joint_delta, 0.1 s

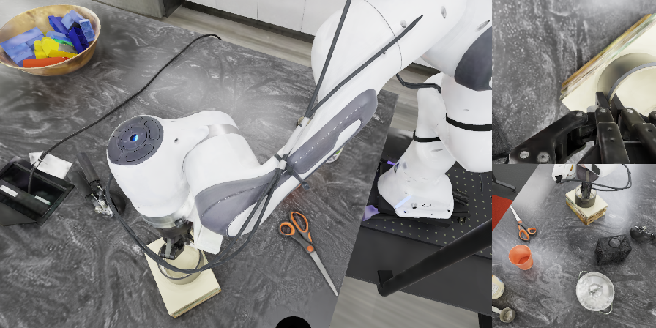R joints 26 21 13 -95 -5 115 36, 524 396 104, -1 -1 -100, -6 100 -1, 8. Camera 344 576 737, 14 -52 -84, -96 -27 0

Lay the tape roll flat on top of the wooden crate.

R499515502517499503495517
